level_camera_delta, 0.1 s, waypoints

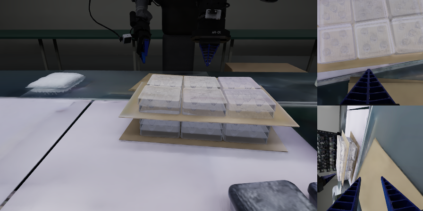R -67 197 950, 4 50 -87, -26 84 47, 45. L 159 153 654, -12 84 -53, -97 1 24, 1. Camera 298, 0 42 91, 100 1 0

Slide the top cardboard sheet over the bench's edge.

R509504518500504502499 L491499517504502499501
